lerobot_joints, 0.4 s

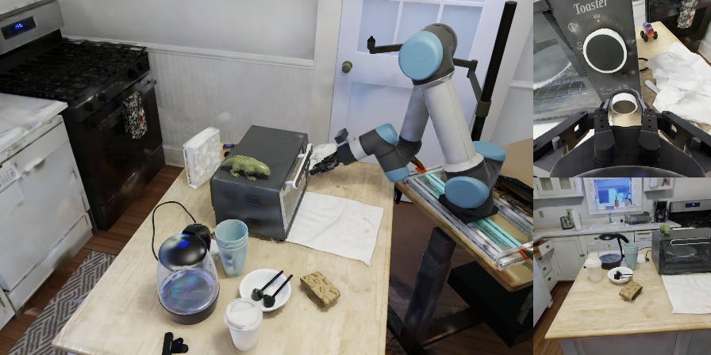R joints -239 -60 145 -227 -70 -1, 442 -301 79, 68 -44 -59, -65 -73 -21, 40. Camera 1084 805 951, -31 -75 -58, -92 38 0
{"j1.pos": -238.6, "j2.pos": -59.6, "j3.pos": 145.2, "j4.pos": -226.8, "j5.pos": -69.6, "j6.pos": -0.8, "grip.pos": 47}

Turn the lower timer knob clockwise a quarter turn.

{"j1.pos": -246.8, "j2.pos": -55.5, "j3.pos": 145.9, "j4.pos": -230.3, "j5.pos": -52.3, "j6.pos": 13.7, "grip.pos": 0}
